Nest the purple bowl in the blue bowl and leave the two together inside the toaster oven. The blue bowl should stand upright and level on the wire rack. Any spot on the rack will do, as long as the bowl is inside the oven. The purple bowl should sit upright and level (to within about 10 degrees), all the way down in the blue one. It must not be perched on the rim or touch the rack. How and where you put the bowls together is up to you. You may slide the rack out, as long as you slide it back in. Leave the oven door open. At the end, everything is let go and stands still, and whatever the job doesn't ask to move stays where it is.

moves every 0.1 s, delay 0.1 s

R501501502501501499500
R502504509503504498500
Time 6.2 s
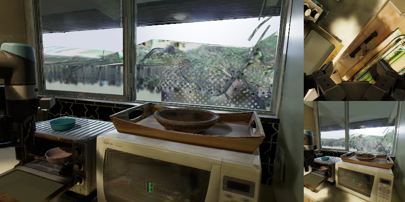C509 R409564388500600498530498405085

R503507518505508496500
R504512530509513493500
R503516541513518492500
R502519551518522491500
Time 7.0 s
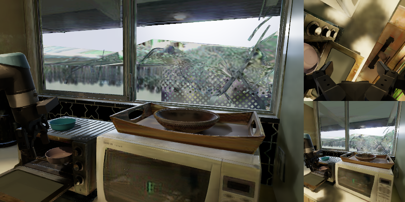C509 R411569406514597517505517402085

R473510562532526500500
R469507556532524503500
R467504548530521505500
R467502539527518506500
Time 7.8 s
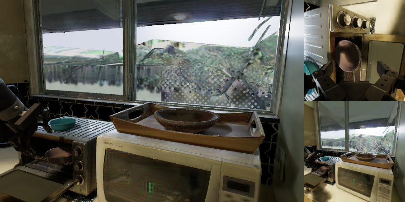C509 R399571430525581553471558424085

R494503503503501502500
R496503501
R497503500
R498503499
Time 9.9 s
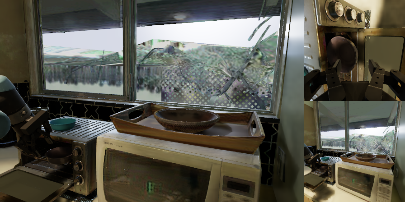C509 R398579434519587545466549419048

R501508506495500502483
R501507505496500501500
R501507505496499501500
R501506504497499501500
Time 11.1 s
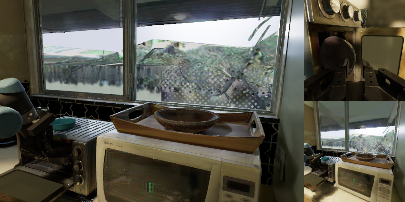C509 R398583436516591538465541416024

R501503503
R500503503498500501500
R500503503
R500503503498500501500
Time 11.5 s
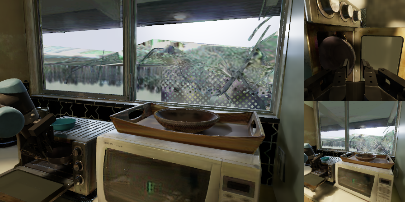C509 R398584436515592536465539415024

R500503503
R500502503
R501501503
R500500502
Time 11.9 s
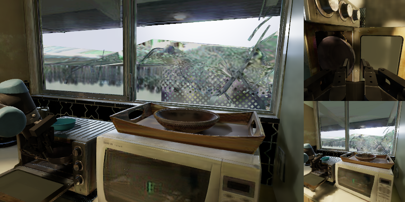C509 R398585437514592535465538415024

hold
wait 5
R501503501
R501506503
R501509504
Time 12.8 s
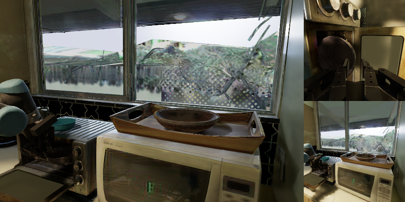C509 R398585437514593535465538414024

R501510504
R501510504
R501510503
R501510503
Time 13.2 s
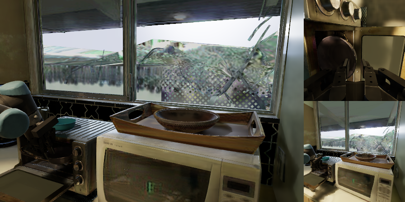C509 R399587439514593535465538414024

R501509502
R500509502
R500508501
R500507501
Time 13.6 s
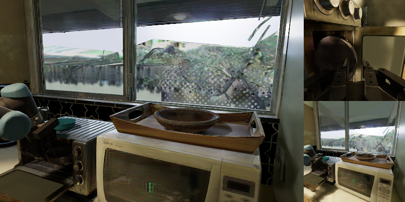C509 R399589439514593535465538414024

R500507501
R500507501
R500506501
R500506500
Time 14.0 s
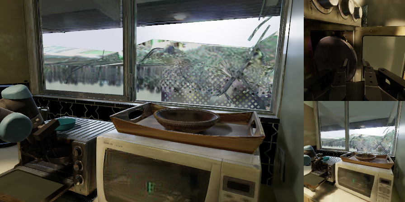C509 R399590440514593535465538414024

R500504500499500500476
R500503499499500500476
R500503499499500500476
hold
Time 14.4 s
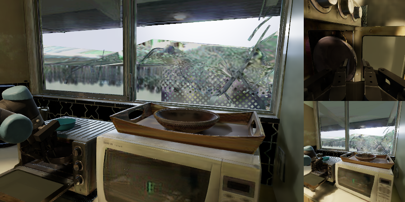C509 R399591440514593535465538414018

R500501500500500500489
hold
hold
hold
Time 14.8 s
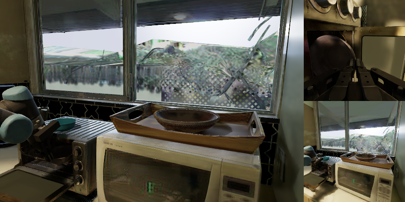C509 R399591440514593534465537414004

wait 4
R499495499
R499491499
R499491499
R500492499
R500493500
R500495500
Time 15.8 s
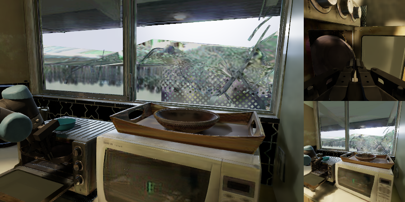C509 R399590440514593534465537414004

R501496500
R501496500
R501496501
R501497501
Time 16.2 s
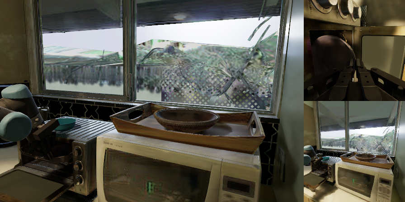C509 R399590440514593534465537414004

R501498500
hold
hold
hold
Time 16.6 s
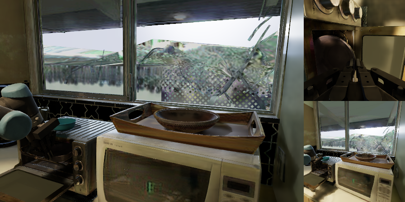C509 R399589440514593535465538414004

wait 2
R498501495
R495500489499500500496
R493500484
R491500480498500501496
R490500478
R490500476497500501496
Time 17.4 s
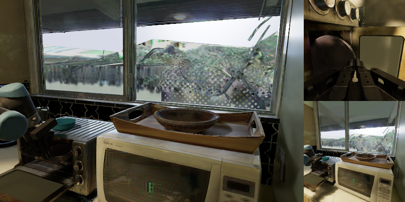C509 R398588437514593534465537414004

R491500478
R491499478
R490498478497500501496
R490496478
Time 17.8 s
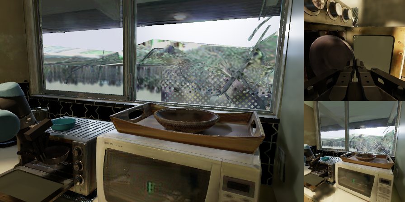C509 R396588431514594533465535413004

R490496479
R490494480497500501496
R490492481
R491492484
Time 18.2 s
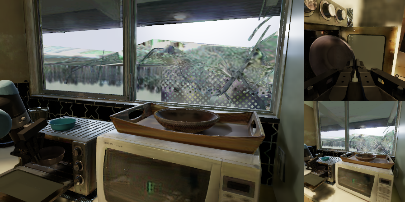C509 R393587427513594531465534413004

R492489486
R492486488
R492484489
R493486492
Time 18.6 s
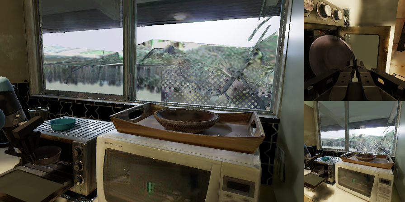C509 R391584423513595530464532412004

R494484495
R494482497499500501496
R494480499
R493477499
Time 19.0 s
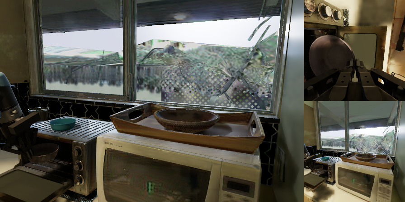C509 R390580422512595529464532412004

R494482500
R495481501
R495481502
R495479503
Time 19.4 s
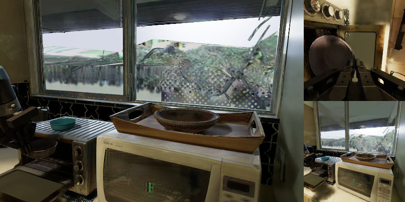C509 R389575421512595529464531412004

R495477504
R495476504
R495477504499500500496
R496477505
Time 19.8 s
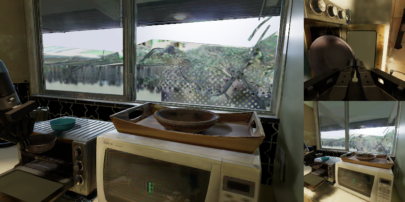C509 R388570422512595529464531412004

R496477506
R496477507
R497478508
R497478508
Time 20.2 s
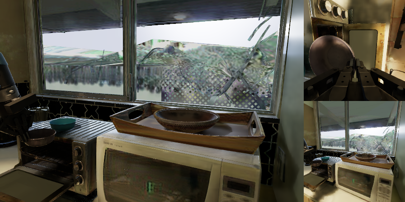C509 R387564423512595528464531412004

R497481507
R498481508
R498481509
R499481510
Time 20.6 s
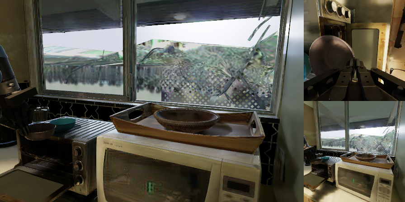C509 R387559425512595528464531412004

R499480510
R499480511
R499479511
R499484509
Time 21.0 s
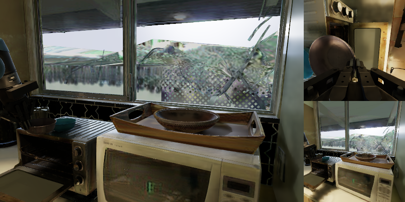C509 R387554427512595528464531412004

R499489507
R499494504
R499498503
hold
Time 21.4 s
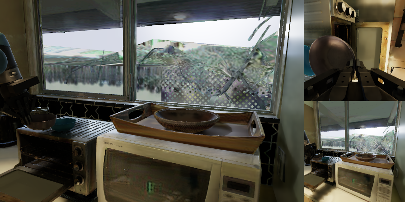C509 R387551429512595528464531412004

hold
hold
hold
hold
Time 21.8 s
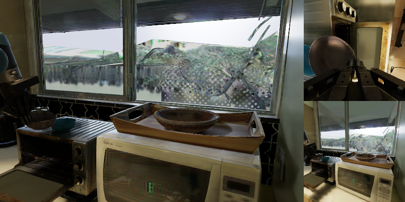C509 R387551429512595528464530412004

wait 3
R503498509
R508494535
R515492568
R519494599
R519499613
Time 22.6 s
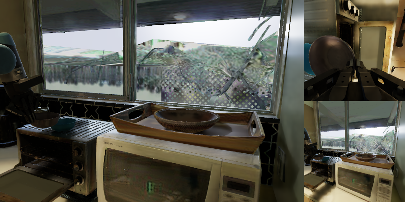C509 R388550437512595528464530412004

R515503602
R510505574
R505505546
R502503525
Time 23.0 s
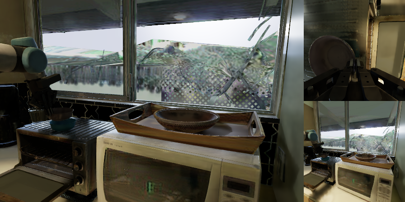C509 R392550460512595528464530412004

R501502512
R501500506
R501500503
hold
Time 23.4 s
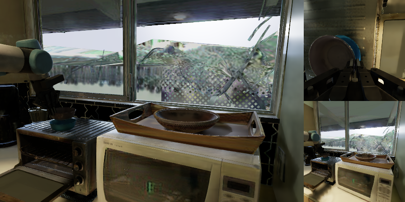C509 R392550465512595528464530412004

hold
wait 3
R500504499
R500507499
R500510499
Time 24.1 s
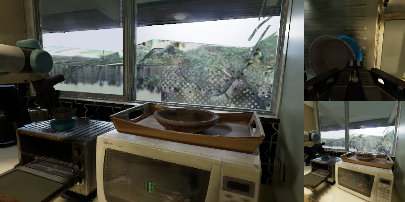C509 R393550465512595528464530412004

R500511499
R500512499
R500512499
R500512499
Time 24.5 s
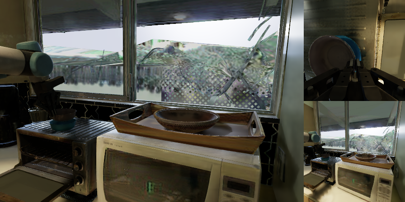C509 R393552465512595528464531412004

R500511499
R500510500
R500510500
R500509500
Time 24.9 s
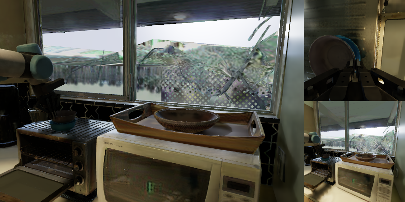C509 R393555465512595528464531412004

R500509499
R500508499
R500508499
R500507499
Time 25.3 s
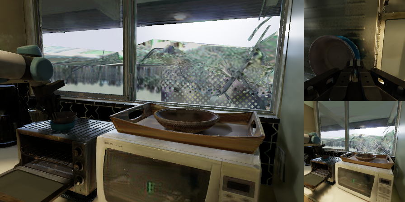C509 R393556465512595528464531412004

R500507499
R500507499
R500507499
R500507499
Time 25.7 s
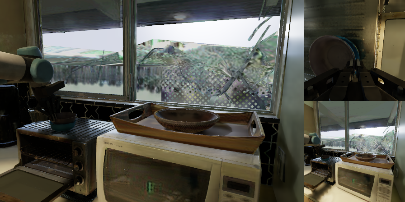C509 R393557465512595528464531412004

R500507499
R500507499
R500507499
R500506499
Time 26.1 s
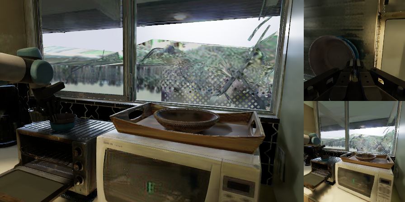C509 R393558465512595528464531412004

R500505499499500500520
R500504499499500500520
R500503499499500500520
R500503499499500500520
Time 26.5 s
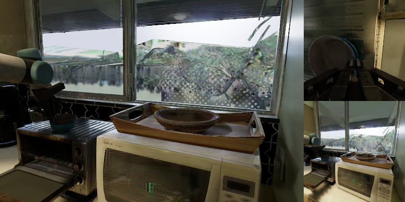C509 R393559465512595528464531412010

R500502499500500500509
hold
hold
hold
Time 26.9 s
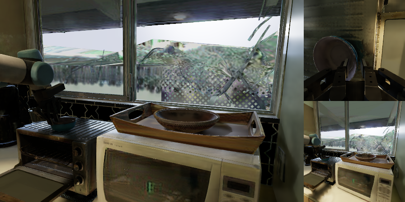C509 R393560465512595528464530412024

hold
R500498501
R500498501
R500498500
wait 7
R500505501
R500509501
R500512501
